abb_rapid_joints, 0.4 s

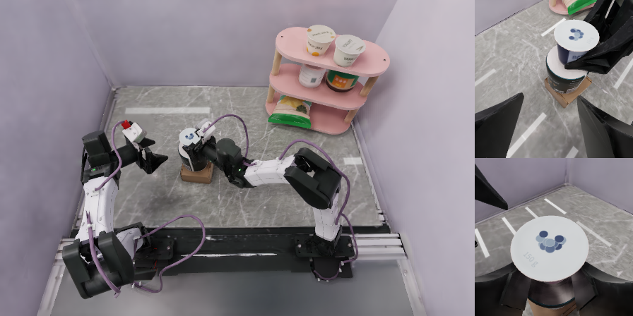R joints 56 112 61 48 6 0, 325 152 188, 63 77 -3, 77 -63 0, 52. L joints 18 57 38 -15 63 29, 281 252 214, 63 -73 -26, -75 -66 2, 79. Camera -187 17 949, 51 -3 -86, -2 -100 3
T_ROB_R: MoveAbsJ [56.1,112.0,61.4,48.5,5.8,0.1], vmax, fine, tool0;
T_ROB_R: g_MoveTo 52.4;
T_ROB_L: MoveAbsJ [17.6,56.8,37.6,-14.6,62.8,29.5], vmax, fine, tool0;
T_ROB_L: g_MoveTo 79.2;

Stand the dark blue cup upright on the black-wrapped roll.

T_ROB_R: MoveAbsJ [56.3,112.5,61.3,48.7,6.3,0.0], vmax, fine, tool0;
T_ROB_R: g_MoveTo 49.0;
T_ROB_L: g_MoveTo 80.0;
